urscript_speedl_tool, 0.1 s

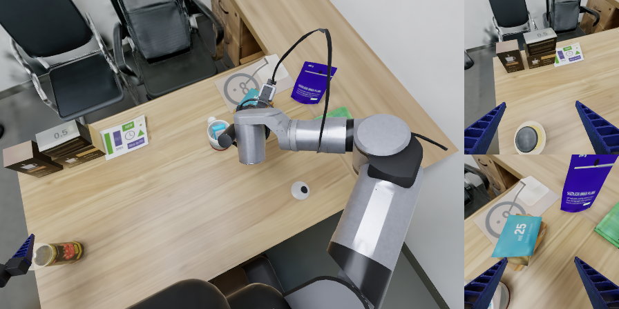R 108 710 406, 25 68 69, 94 1 -35, 103. L -537 590 -10, -13 56 82, 99 1 15, 103. Camera 892, -1 94 33, 100 1 0

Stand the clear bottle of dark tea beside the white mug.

speedl(in_tool([-0.039, 0.113, -0.079, 0.33, 0.12, -0.28]), a=5) # right
rq_move(0) # right
speedl(in_tool([-0.110, -0.039, -0.065, -0.09, -0.01, 0.06]), a=5) # left
rq_move(0) # left
